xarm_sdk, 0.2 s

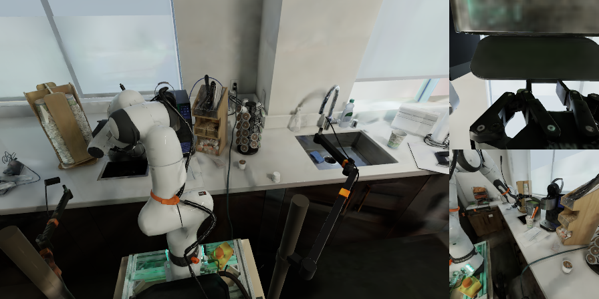R 692 354 291, 100 -2 -5, 2 100 1, 44. Camera -516 -86 915, 79 -12 -59, -15 -99 0
arm.set_servo_cartesian([692.4, 353.6, 291.4, 171.2, 87.2, 170.2])
arm.set_gripper_position(423)

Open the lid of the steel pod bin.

arm.set_servo_cartesian([697.1, 353.7, 296.2, 179.5, 83.2, 178.4])
arm.set_gripper_position(319)
